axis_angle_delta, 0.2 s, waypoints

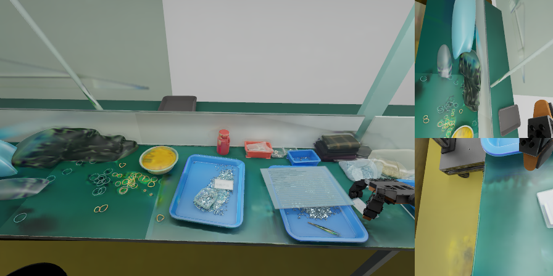R 570 -652 834, -30 24 -92, -71 59 39, 109, tips -94 -60 160, -148 -174 143, -126 -195 133, -38 -90 41, -19 -109 34. L 792 655 1558, 58 5 -81, 63 60 49, 48, tips -95 74 149, -102 123 152, -77 141 150, -38 91 41, -19 109 34. Base. Camera 93 2 1549, 81 0 -59, 0 -100 0

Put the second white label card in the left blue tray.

right position: -1.7 -0.3 0.0; rotation: -0.04 -0.07 -1.00 1.3; gripper: 10.8; thumb: 0.0 0.0 0.0; index: -0.1 0.0 -0.1; middle: -0.1 0.0 -0.1; ring: 0.0 0.0 0.0; little: 0.0 0.0 0.0
left position: 0.0 0.0 0.0; rotation: -0.22 -0.31 -0.93 0.1; gripper: 4.8; thumb: 0.0 -0.1 0.1; index: 0.0 0.0 0.0; middle: 0.0 -0.1 0.0; ring: 0.0 0.0 0.1; little: 0.0 0.0 0.0
base: 0.0 0.0 0.0
